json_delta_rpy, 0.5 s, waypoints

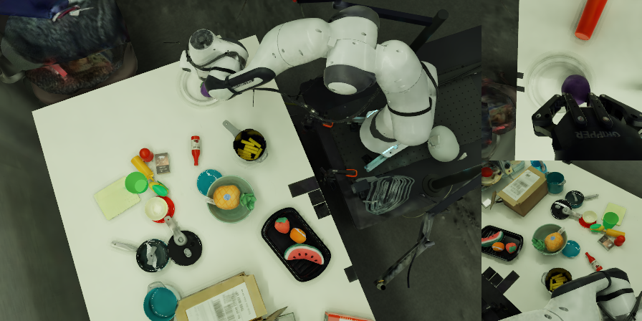R 534 -368 46, -1 1 -100, -26 97 1, 31. Camera 621 225 1452, -7 -20 -98, -95 33 0

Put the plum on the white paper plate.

{"arm": {"position": {"x": 2.2, "y": 18.2, "z": 29.6}, "rotation": {"roll": 0.0, "pitch": 0.0, "yaw": -0.3}, "grip": 0.91}}
